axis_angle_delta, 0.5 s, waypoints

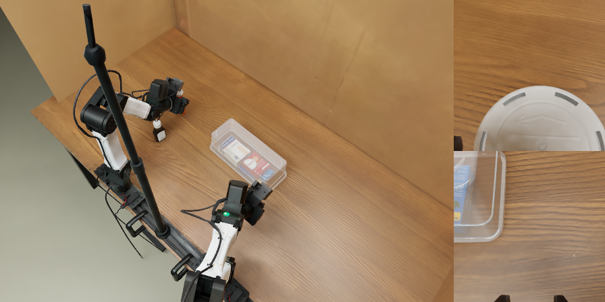R 258 -189 129, 74 -4 -68, -4 -100 1, 23. L 408 361 97, 79 21 -58, 25 -97 0, 71. Camera -205 -472 1302, 39 36 -85, 68 -74 0

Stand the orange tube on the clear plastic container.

right position: 0.0 0.0 0.0; rotation: 0.85 -0.51 0.15 0.1; gripper: 2.3
left position: -0.1 0.0 -0.1; rotation: -0.30 0.95 -0.06 0.2; gripper: 5.1
